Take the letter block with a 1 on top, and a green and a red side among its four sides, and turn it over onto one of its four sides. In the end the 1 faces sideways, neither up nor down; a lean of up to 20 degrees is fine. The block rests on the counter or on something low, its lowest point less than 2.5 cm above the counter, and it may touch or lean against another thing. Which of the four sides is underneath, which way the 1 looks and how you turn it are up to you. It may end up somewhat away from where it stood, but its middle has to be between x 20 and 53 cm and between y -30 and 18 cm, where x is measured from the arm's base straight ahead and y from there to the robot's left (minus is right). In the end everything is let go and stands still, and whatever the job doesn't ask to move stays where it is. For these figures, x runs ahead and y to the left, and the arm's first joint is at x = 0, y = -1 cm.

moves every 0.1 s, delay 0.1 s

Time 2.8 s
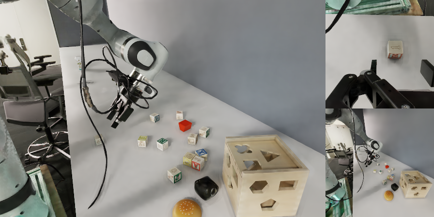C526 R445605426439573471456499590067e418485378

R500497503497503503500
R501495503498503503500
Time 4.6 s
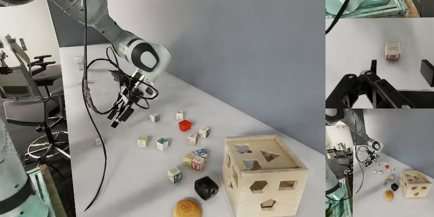C526 R444605427435570471459500591067e420487379

R477530490
R475534489
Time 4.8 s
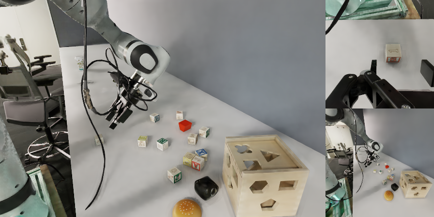C526 R441608426435569470458500591067e420487379

R475533489
R478528490
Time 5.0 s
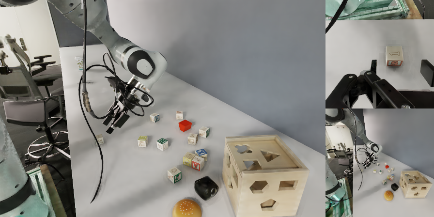C526 R438612424434569469458501591067e420487380

R481524491502499497500
R486519493502499497500
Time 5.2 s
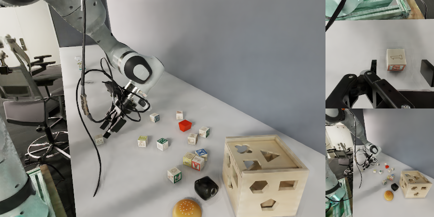C526 R435615423434569469459501591067e420487380

R489515494502499497500
R492511496502499498500
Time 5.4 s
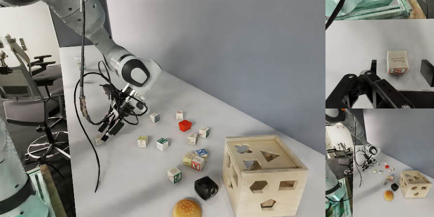C526 R434617422434569469458501591067e420487380

R493510497503499498500
R495508498503499498488
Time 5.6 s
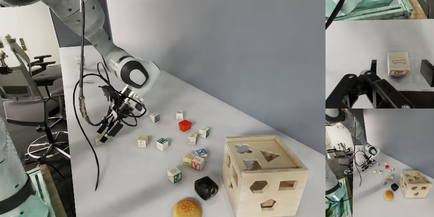C526 R433617422434569469458501591067e420487380

R497507498503499497488
R498506498503498497482
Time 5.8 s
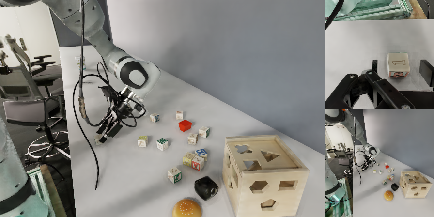C526 R433618422434569469459501591055e420487380

R498505499503498497491
R498504499502498498460
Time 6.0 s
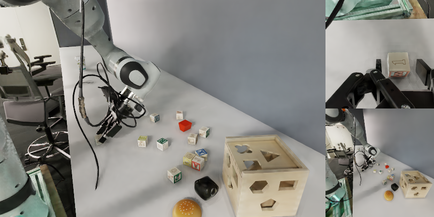C526 R433618422435569469459501591046e420487380

R498503498502498498460
R499500497502499499460
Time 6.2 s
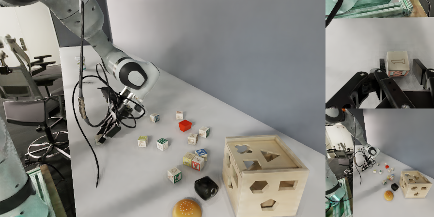C526 R432619422435570469458501591036e420487381

R501499497501499499464
R502493498501500499470
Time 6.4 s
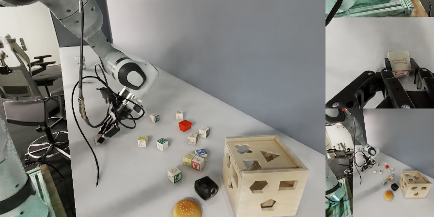C526 R432619422436570469457500590030e419487380

R502488498500500499470
R502480499500500500470
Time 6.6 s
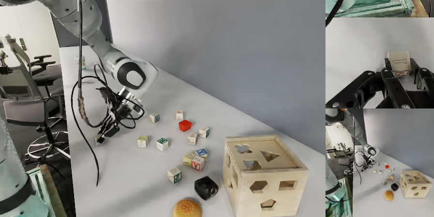C526 R432619422436571470457500590030e418486379

R501473499
R500476498
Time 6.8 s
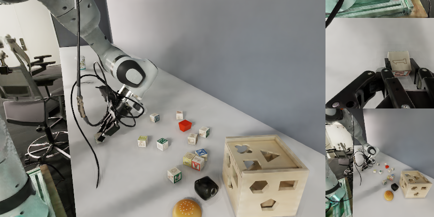C526 R433616422437572471457499590030e417485378

R499482497
R499489497
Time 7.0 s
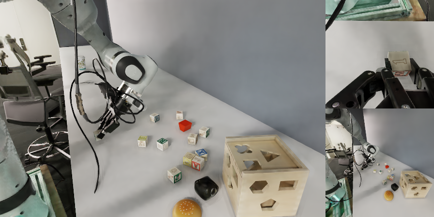C526 R433614422437572471457499590030e416484377

R498493496497500502490
R498495496497500502490
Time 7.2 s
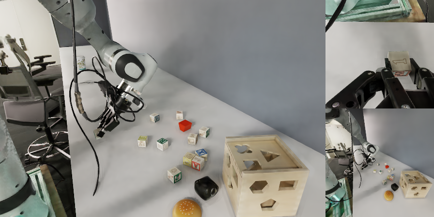C526 R433613422438573471457499590030e415484376

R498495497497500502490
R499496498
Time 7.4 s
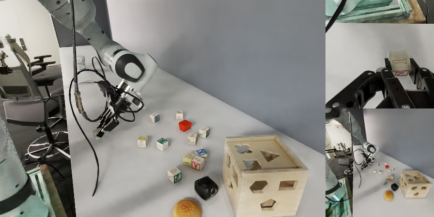C526 R432613422437572471457499590030e415484376

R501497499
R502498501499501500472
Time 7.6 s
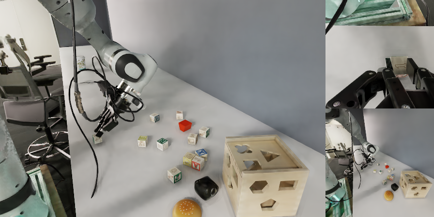C526 R432612421436571470457499590019e415484376

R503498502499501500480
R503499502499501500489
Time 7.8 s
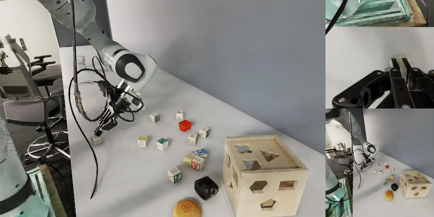C526 R432612421436571470457500590003e415484376

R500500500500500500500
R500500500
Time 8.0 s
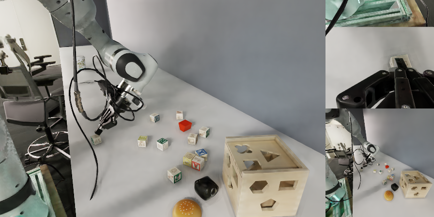C526 R432612421436571470457500591000e415484376

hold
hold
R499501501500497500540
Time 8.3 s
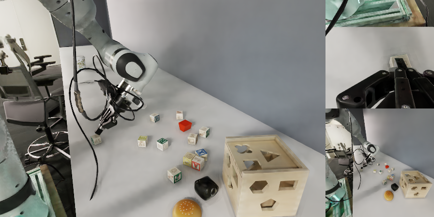C526 R432612421436571470458500591000e415484376

R499500502500495500540
R499500503500491500540
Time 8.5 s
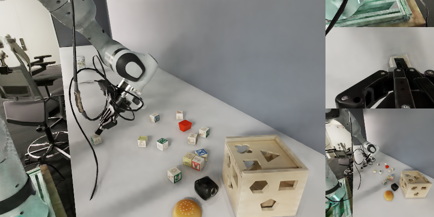C526 R432611421436571470457500590007e415484376

R499501505500487500540
R499501505500486500540
